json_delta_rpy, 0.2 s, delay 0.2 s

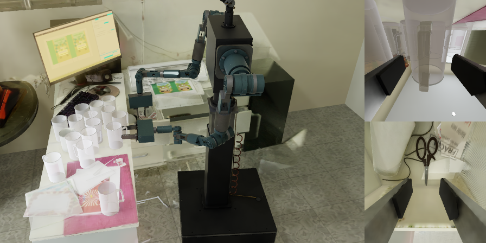R 508 -405 -111, 0 0 -100, -98 -19 0, 40. L 572 52 79, 100 7 0, -7 100 0, 70. Base. Camera 360 1636 1222, -5 -82 -56, -100 6 0

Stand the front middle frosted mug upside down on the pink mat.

{"right": {"position": {"x": -0.1, "y": 2.4, "z": 2.5}}, "left": {"position": {"x": -2.1, "y": 1.8, "z": 0.7}}}
